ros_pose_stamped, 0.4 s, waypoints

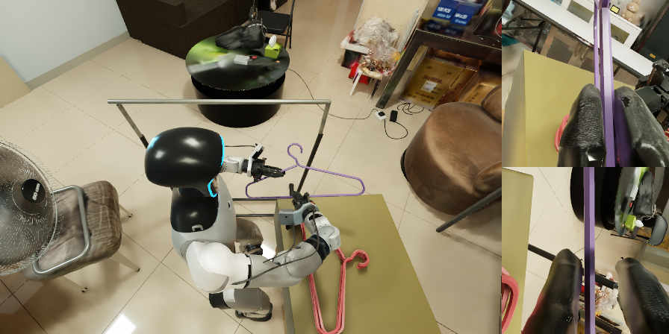R 279 105 850, -11 86 -50, -14 48 86, 21. L 238 170 906, 91 -41 4, -38 -80 47, 7. Camera 73 -269 1584, 8 58 -81, 99 -14 0
right_pose: {position: {x: 0.2793, y: 0.1048, z: 0.8498}, orientation: {x: 0.089, y: -0.862, z: -0.500, w: 0.014}}
right_gripper: {position: 0.0214}
left_pose: {position: {x: 0.2378, y: 0.1701, z: 0.9060}, orientation: {x: 0.692, y: 0.022, z: 0.648, w: 0.318}}
left_gripper: {position: 0.0071}

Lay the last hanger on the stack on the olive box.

right_pose: {position: {x: 0.2805, y: 0.1044, z: 0.8446}, orientation: {x: 0.089, y: -0.866, z: -0.491, w: 0.015}}
right_gripper: {position: 0.0000}
left_pose: {position: {x: 0.2382, y: 0.1703, z: 0.9068}, orientation: {x: 0.691, y: 0.022, z: 0.649, w: 0.317}}
left_gripper: {position: 0.0000}
